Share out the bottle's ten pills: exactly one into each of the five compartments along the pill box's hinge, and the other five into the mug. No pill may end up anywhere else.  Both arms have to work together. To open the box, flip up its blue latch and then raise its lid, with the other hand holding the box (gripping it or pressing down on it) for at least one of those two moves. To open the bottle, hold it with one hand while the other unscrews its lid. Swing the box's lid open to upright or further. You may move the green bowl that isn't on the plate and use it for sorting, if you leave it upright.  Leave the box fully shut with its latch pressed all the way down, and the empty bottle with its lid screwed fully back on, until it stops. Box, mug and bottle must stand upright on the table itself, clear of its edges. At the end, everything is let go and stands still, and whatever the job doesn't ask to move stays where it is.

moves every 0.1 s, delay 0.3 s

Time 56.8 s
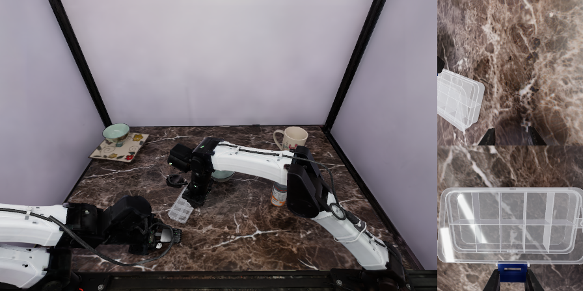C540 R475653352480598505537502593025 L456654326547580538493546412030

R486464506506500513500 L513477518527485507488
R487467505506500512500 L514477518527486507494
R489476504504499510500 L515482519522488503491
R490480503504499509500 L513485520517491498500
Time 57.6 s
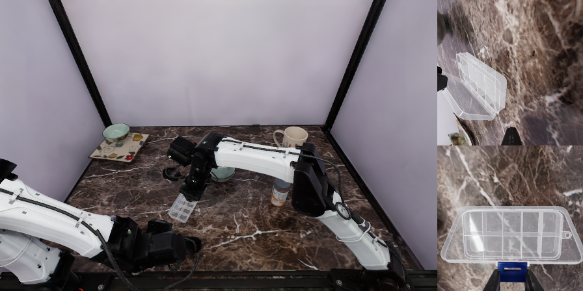C540 R471648354471595510537502593025 L459653330516568572485573434000

R494487502502500505500 L520489516506498490500
R494490502502499505500 L520491515506498491500
R494490501502499505500 L520489514506499491500
R494490501502499505500 L518487512506499492500
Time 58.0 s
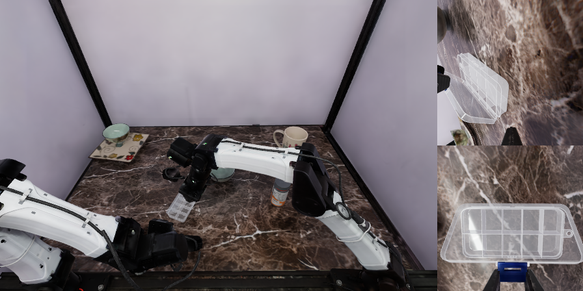C540 R470648355470595510537502593025 L459654332514567573486575435000

R495490501502499504500 L517485510506499492500
R496490501502499504500 L516485509505499492500
R496490501502499504500 L515485509505499492500
R496490500501500504500 L516485509505499492500
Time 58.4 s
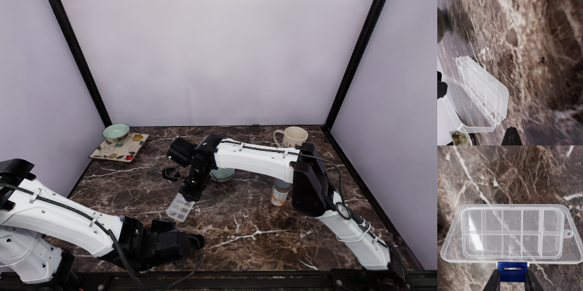C540 R470648355470595511537502593025 L461655333514566574487575435000

R497489500501500504500 L515486509505499492500
R497487500501500503500 L512488507504500494500
R497488500501500503500 L507493504502500496500
R498492500 L503497501
